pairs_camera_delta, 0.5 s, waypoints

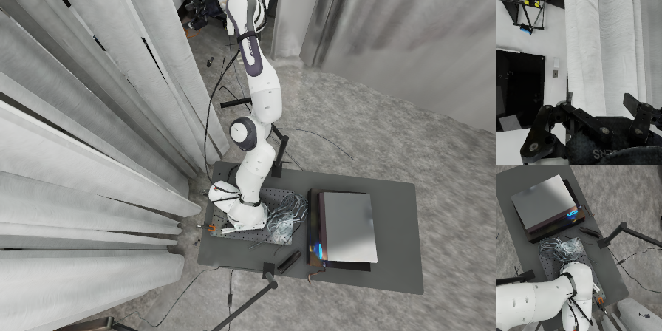R -246 -574 955, -90 11 42, -3 95 -32, 88. Camera 2228, 0 -31 -95

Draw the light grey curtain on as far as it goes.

position x=+2 y=+1 z=-1 rotation rx=+0.2 ry=+0.1 rz=+0.1 grip=-1
